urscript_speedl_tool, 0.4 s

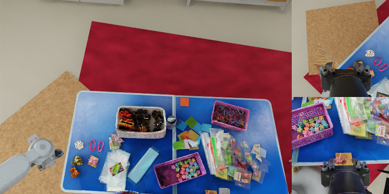R 372 1419 128, 3 94 35, 100 0 -7, 65. L -423 1267 266, -16 98 7, 74 7 67, 80. Camera 1434, 2 90 44, 100 -2 0

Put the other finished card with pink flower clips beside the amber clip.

speedl(in_tool([0.043, 0.000, -0.065, -0.01, -0.02, 0.00]), a=5) # right
rq_move(123) # right
speedl(in_tool([0.000, 0.000, 0.000, 0.00, 0.00, 0.00]), a=5) # left
rq_move(53) # left
